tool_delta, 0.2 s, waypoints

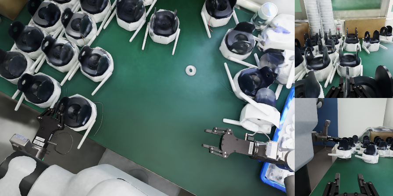R 186 783 39, -97 -1 23, 23 0 97, 38. L -294 821 146, 36 8 93, 93 -1 -37, 12. Camera 965, 0 98 21, 100 0 0

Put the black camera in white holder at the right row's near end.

R500500500500500500501 L497476503504500500488
